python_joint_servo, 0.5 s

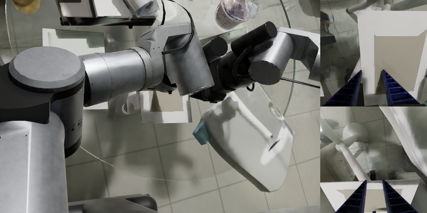R joints -71 -58 94 -90 -85 44 50, 346 -195 13, 0 11 -99, -100 0 0, 34. L joints -65 12 -70 -70 51 74 17, 351 -58 17, 14 -8 -99, 0 -100 9, 45. Camera 147 195 720, 19 -37 -91, -8 -93 36
right.servo_j([-1.236, -1.011, 1.646, -1.574, -1.485, 0.772, 0.866])
right.gripper.move(0.034)
left.servo_j([-1.135, 0.217, -1.214, -1.230, 0.890, 1.290, 0.290])
left.gripper.move(0.045)

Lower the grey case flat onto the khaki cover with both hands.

right.servo_j([-1.292, -1.201, 1.612, -1.746, -1.557, 0.838, 0.801])
right.gripper.move(0.047)
left.servo_j([-1.184, 0.292, -1.188, -1.392, 0.976, 1.361, 0.102])
left.gripper.move(0.069)
